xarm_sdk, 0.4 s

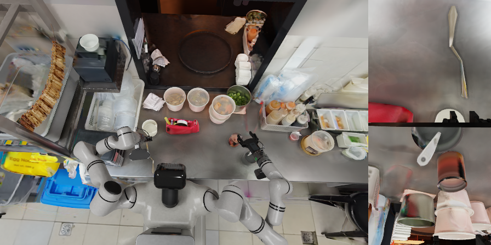R 334 -372 200, 84 23 -50, -30 95 -7, 62. L 322 166 101, 27 -9 -96, -12 98 -13, 24. Camera -35 -42 1185, 40 0 -92, 3 -100 2
right.set_servo_cartesian([334.3, -371.6, 200.1, -172.2, 59.9, -155.9])
right.set_gripper_position(844)
left.set_servo_cartesian([322.0, 165.7, 101.2, -172.5, 14.9, -170.8])
left.set_gripper_position(331)

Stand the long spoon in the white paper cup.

right.set_servo_cartesian([334.5, -371.5, 200.3, -172.2, 60.0, -156.0])
right.set_gripper_position(850)
left.set_servo_cartesian([312.2, 173.6, 66.6, -174.9, 8.3, -166.7])
left.set_gripper_position(345)
